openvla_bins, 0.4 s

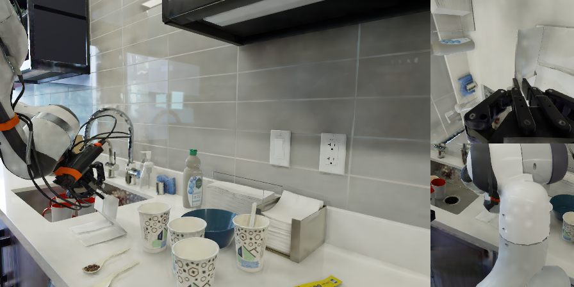R -349 154 871, 40 66 63, -52 73 -43, 9. Camera 365, 2 -99 -10

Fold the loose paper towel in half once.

96 162 103 136 129 119 0
